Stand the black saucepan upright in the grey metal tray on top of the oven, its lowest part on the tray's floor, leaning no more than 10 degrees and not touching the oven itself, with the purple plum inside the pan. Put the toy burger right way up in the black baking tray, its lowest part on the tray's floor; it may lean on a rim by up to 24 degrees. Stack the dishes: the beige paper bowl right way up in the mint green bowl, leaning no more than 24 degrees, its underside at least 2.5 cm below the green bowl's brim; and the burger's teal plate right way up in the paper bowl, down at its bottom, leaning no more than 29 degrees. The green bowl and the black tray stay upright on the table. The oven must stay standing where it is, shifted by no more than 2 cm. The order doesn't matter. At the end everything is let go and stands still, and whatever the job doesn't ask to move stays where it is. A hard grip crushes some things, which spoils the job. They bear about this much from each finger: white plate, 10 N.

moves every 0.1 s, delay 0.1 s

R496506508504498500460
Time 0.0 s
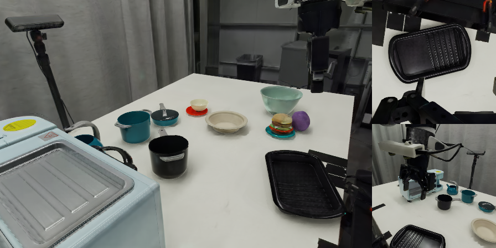C527 R568545377509598483464487408087e648443313

R491513516508497500460
R486521526513494499460
R483527532516492498462
R482529534517492498472
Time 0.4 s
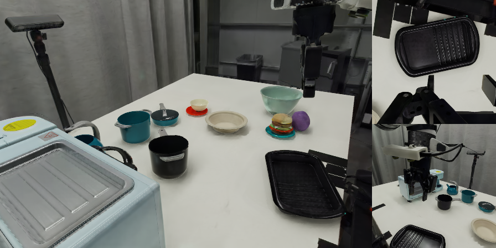C527 R565548382508599490466494406059e646443314

R481531535518492498482
R480531537519493498491
R481529536518493498500
R482529537518493498500
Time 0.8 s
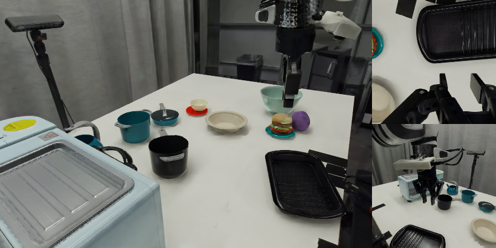C527 R559556391509599509475511404036e639441318

R481529538518493499500
R482528537518493499500
R481529536518493499500
R480530536518493499500
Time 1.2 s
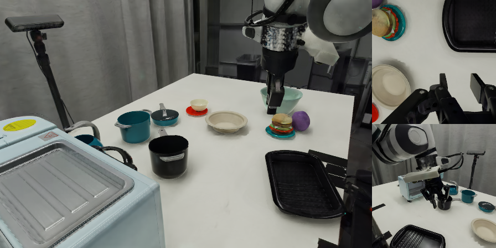C527 R553564402509596528482529406036e629441323

R479529535517493500500
R477529537516493500500
R475529539517493500500
R475528539516493500500
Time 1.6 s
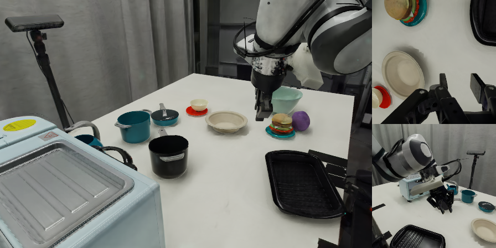C527 R549572411507589545490546412036e619442330

R473529539516493500500
R473528537515493501500
R475525534514494501500
R478522530512495501500
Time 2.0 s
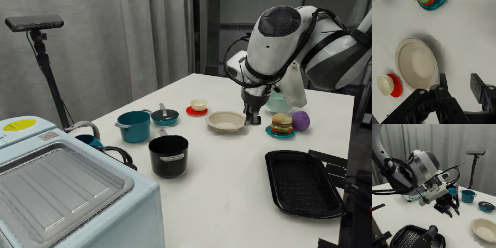C527 R543580421504580560497560420036e609446340

R484514522508497501500
R487510520507498500500
R489506518507498500500
R490505517508498500500
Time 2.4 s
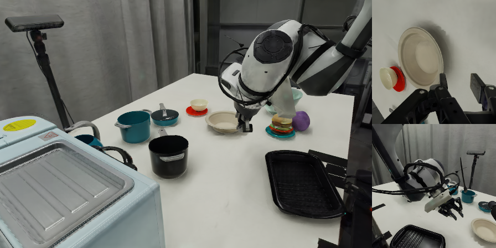C527 R539585426501576565500566424036e603450346

R491505515507498500500
R492505513507498500500
R493505512506499500500
R493504512506499500500
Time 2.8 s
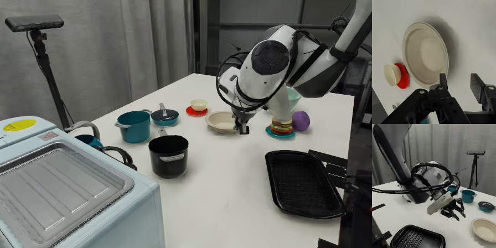C527 R537587429499572569501569428036e600452348

R493504512506499500500
R494503510505499500500
R495501508504499500500
R496500506503499500500
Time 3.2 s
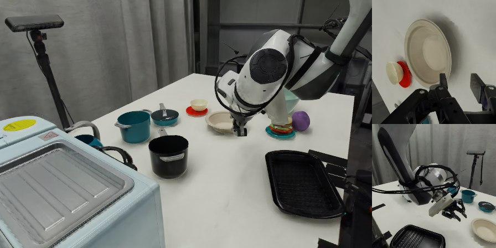C527 R536589431499570571502571430036e598453349

R497498506
R498498505
R498498505
R499499504
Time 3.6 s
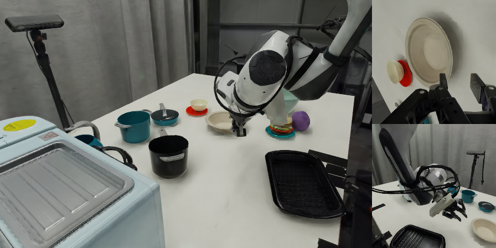C527 R536589432498569572502572431036e597454349

R499500502
hold
hold
hold
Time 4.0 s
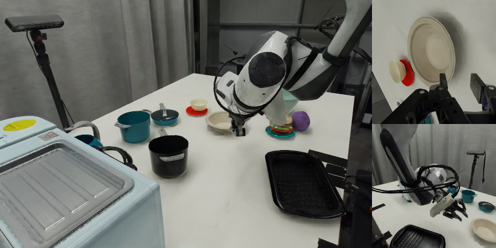C527 R535589433498568573502573432036e597454349

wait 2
R502503508
R503506516
R503514519
R502522520
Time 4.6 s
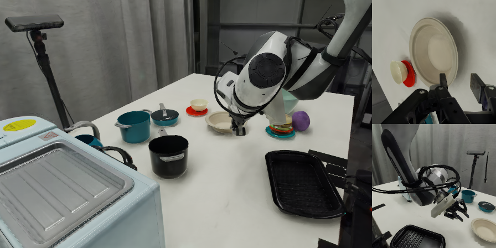C527 R536589435498567574502574433036e596455350

R500527517
R499529516
R497527516
R497524517497500501500
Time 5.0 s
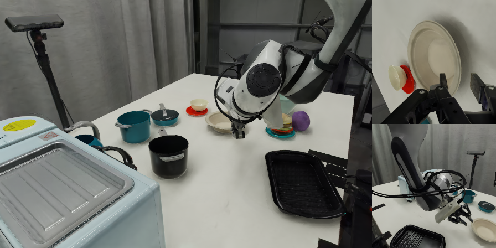C527 R537595440499566575503575434036e593459354

R497521518497500501500
R497519517497500501500
R497516513497499502500
R497514510497499502500
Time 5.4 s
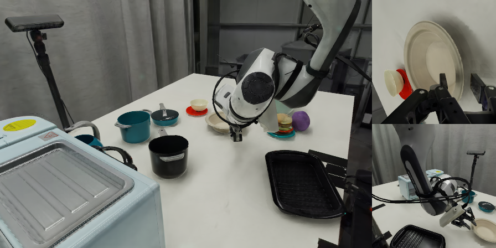C527 R537600445500566575503575434036e589463359

R498512508497499502500
R499511507497499501500
R499510506497500501500
R499510506496500501491
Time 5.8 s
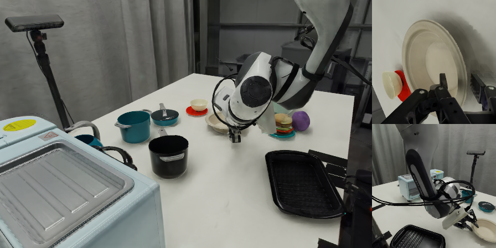C527 R536603448499566575503575434036e588466361

R499510506496500501491
R499509505496499501494
R500508503497499501493
R500506501497499501493
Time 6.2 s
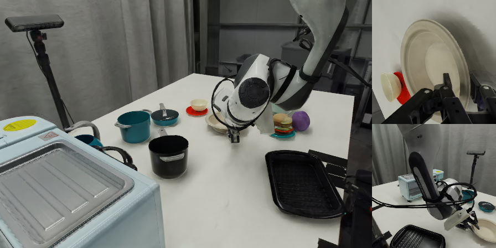C527 R536604450499566575503575434027e587468362

R500504499497499501493
R500503498497500502500
R500503498497500502500
R500502499497500501500
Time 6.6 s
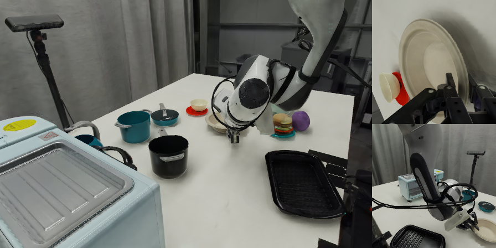C527 R536605451499566575503575434019e587468363

hold
hold
hold
R499501498
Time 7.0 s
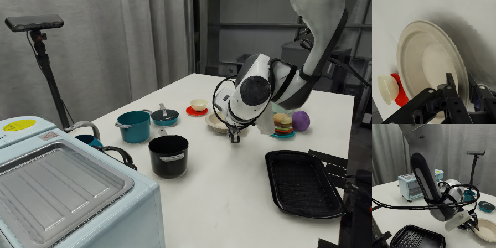C527 R536605451498568573501573432019e588468364

hold
hold
hold
hold
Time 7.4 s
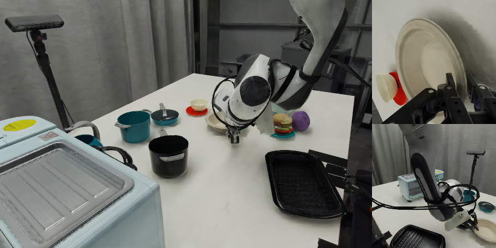C527 R536606450498568573502573432019e588468364

hold
hold
hold
hold
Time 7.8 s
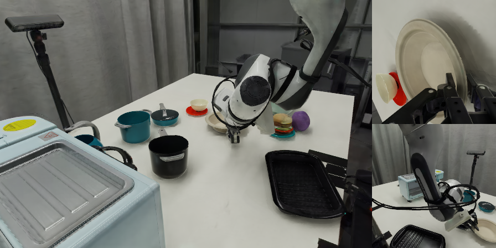C527 R536606450498568573502573432019e588468364

R500501500500500500495
R500503500501500500495
R500503500
R500503501
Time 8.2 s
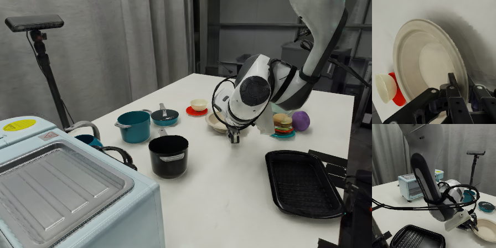C527 R536606450498569573502573431014e588468364

R500492504
R500483507
R501471508
R503462508
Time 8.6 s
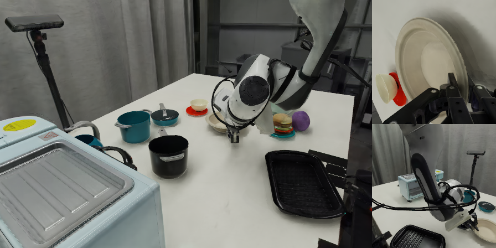C527 R536605451498568573502573432014e588468364

R520454514500503501500
R536451520500505501500
R552451525499507501500
R560453526499508500500
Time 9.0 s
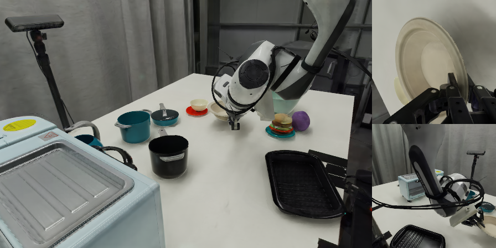C527 R539595458501567574500574433014e592464363

R556459522499508500500
R550464517499507501500
R542470513499506501500
R540475513499506501500
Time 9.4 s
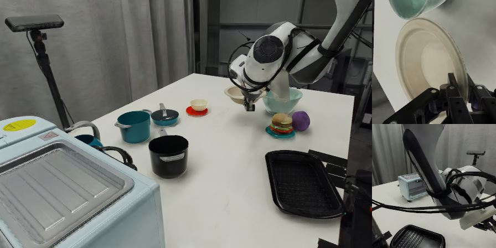C527 R555584468507567574494574433014e600459362

R541478514499506501500
R541480515499506501500
R542483516499506501500
R542484518499506501500
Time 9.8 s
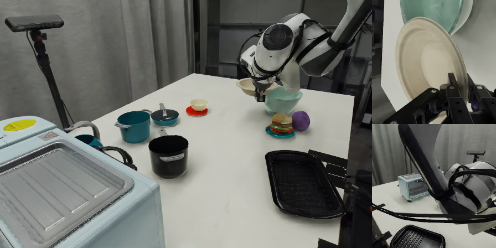C527 R567580475513568573490574433014e604457362

R540486519500506501500
R539488521500506501500
R537490521500506501500
R532493520500505502500
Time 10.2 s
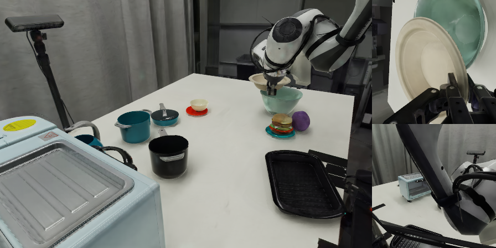C527 R580577481518568571485573434014e607457363

R526496518500504502500
R520498515500503501500
R516500513
R512501511500501501500
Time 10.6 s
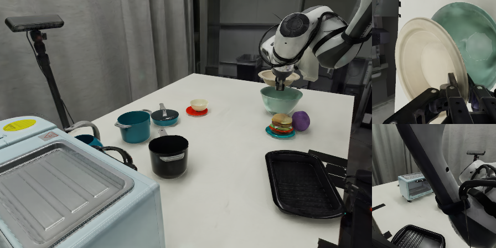C527 R588575486521568570481573435014e609457364

R510501510
R508501509500501501500
R508500509
R504500507
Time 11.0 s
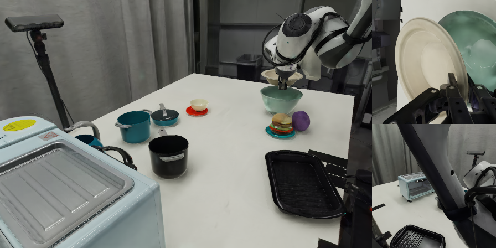C527 R592575488523568570480573435014e610458366

R504500506500501501500
R505500506
R505500506
R504500505
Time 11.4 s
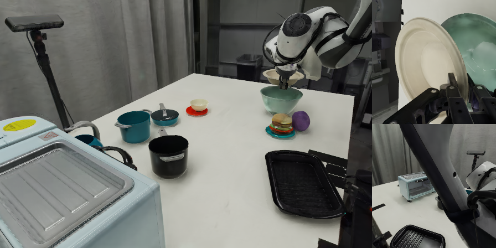C527 R594575490524568570479573435014e610459367

R502500504
R501500503
R500499502
R500499502
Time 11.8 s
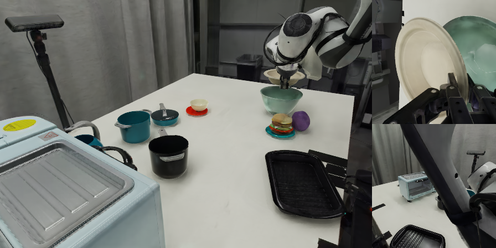C527 R595576490524568569479573436014e610459367

hold
hold
hold
R498500500
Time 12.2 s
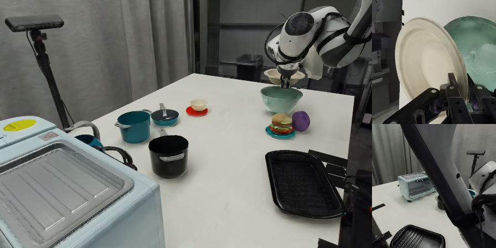C527 R595575491523568569479573435014e610459367

R498500500
hold
hold
hold
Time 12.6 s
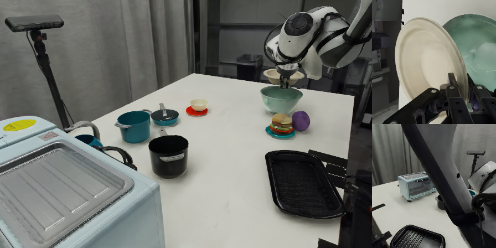C527 R594575491523568570479573435014e610459367

hold
R497502492
R493504484
R492507480
R494508479
R499508483
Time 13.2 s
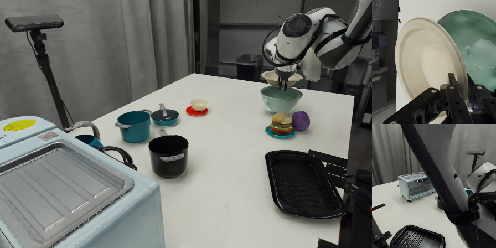C527 R592577489522569569479572434014e609459367

R502508488
R504509492
R505511494
R504518495
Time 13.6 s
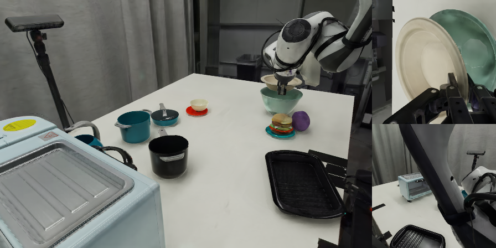C527 R591580486522569569479572434014e608459367

R504523496
R503520497
R501515499
R500507501
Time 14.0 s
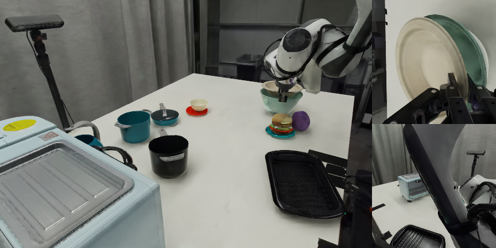C527 R592587484523570568479572433014e607461369

R500501500
R500498501
R500497501
R500497501
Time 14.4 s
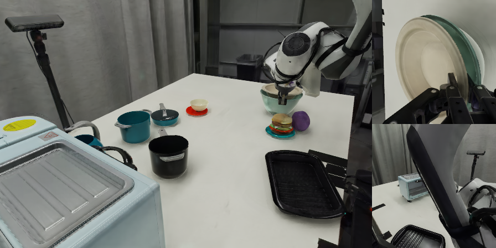C527 R592589484523570568479572434014e606462370

R500497501
R500497501503500499508
R500497500502500500508
R499498500501500500506
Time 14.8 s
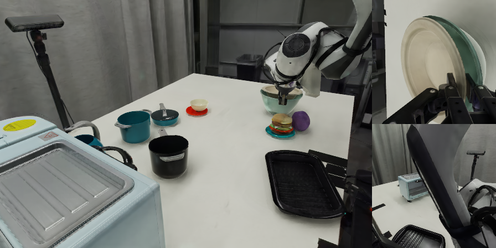C527 R593588484523569569479573435020e606462370

R499498499
R500498499
R500499499
R501499499
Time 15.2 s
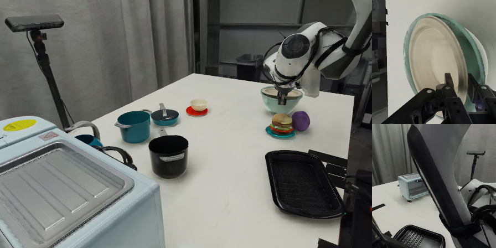C527 R592588484523568570479573435023e606462370

R501499499
R501499499
R501499499
R499492492
R497485485
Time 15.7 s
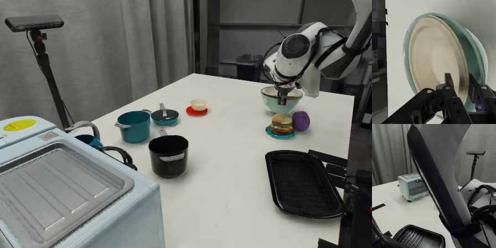C527 R592588484523568570479573435023e606462369

R494479477
R494474471
R495470470
R496467470
